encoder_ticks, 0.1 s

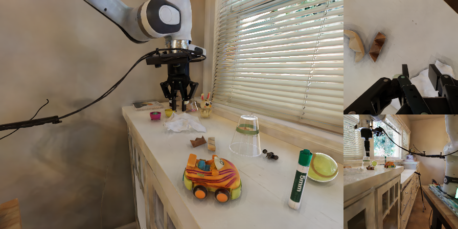R joints -7 11 3 -103 -3 114 -21, 610 -55 121, -2 -3 -100, -32 95 -3, 36. Camera 194 -461 263, 66 70 -28, 73 -69 -1
1966,2168,2080,874,2013,3348,1812,36

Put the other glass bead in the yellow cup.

1941,2135,2069,831,2038,3373,1748,36
